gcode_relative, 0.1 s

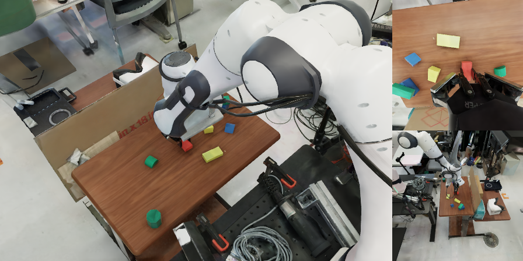R 604 5 29, -2 -1 -100, 4 100 -1, 28. Camera 52 404 972, 47 -38 -79, -63 -77 0

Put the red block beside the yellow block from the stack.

G91 G1 X-0.1 Y0.7 Z-3.1 A0.0 B0.0 C0.2 S0.0
